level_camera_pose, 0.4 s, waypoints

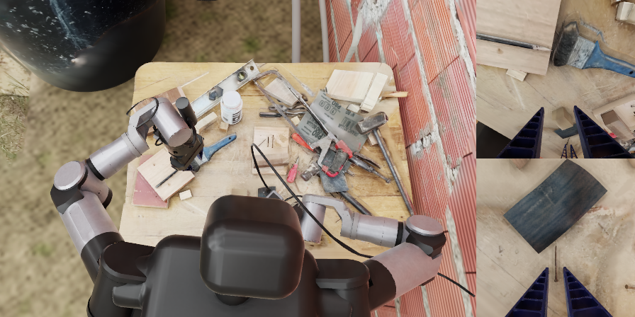R 166 1279 197, -18 97 18, 70 0 72, 20. L -123 1174 355, 12 99 -7, 57 -1 82, 41. Camera 1302, 1 95 30, 100 -1 0
R542820299482597518570500572020 L469794339512599493557499582041

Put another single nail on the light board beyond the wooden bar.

R541823299481597518570500572000 L469794339512599493557499582042
